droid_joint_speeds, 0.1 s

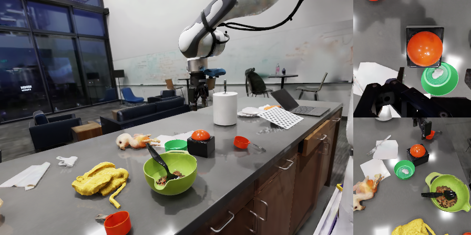R joints -4 4 -7 -111 1 116 -26, 566 -109 219, -1 0 -100, -24 97 0, 88. Camera 27 487 397, 74 -62 -25, -66 -75 -8

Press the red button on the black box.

done
